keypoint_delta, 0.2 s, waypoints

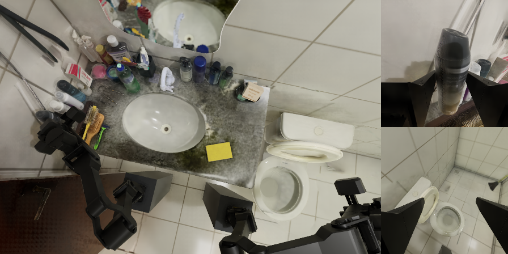R 511 647 -105, 73 66 19, 26 -1 -96, 86. L -502 736 173, -75 26 61, 63 -1 78, 42. Camera 927, 0 98 20, 100 0 0

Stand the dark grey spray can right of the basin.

R500500500 L500498500474498467527498533
